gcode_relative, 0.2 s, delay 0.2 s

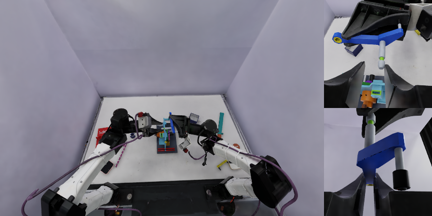R 307 -20 327, 17 98 14, -21 -10 97, 13. L 260 38 326, 11 -99 -10, -97 -8 -23, 32. Camera -55 41 878, 62 -2 -79, -4 -100 0

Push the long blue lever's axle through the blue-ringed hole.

T1 G91 G1 X0.0 Y0.0 Z0.0 A0.0 B0.0 C0.0 S0.0
T2 G91 G1 X0.5 Y0.4 Z-0.1 A-0.1 B-0.2 C-0.2 S33.1
